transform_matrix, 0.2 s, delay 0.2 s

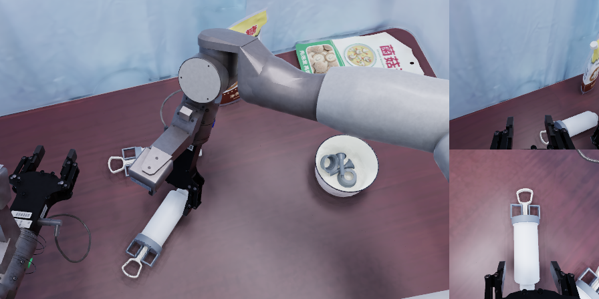R 394 105 75, -36 39 -85, 73 69 1, 64. L 463 261 193, 89 -37 -26, -39 -92 0, 44. Camera 105 85 846, 42 -11 -90, -26 -97 0
right matrix: -0.586 0.726 -0.361 0.394 0.613 0.688 0.387 0.105 0.529 0.006 -0.848 0.075; gripper: 0.064
left matrix: 0.234 -0.387 0.892 0.463 -0.103 -0.922 -0.373 0.261 0.967 -0.004 -0.256 0.193; gripper: 0.044

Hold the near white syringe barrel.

right matrix: -0.595 0.709 -0.380 0.386 0.598 0.706 0.380 0.114 0.537 -0.001 -0.843 0.030; gripper: 0.060
left matrix: 0.131 -0.431 0.893 0.459 -0.151 -0.899 -0.412 0.248 0.980 -0.081 -0.183 0.192; gripper: 0.045
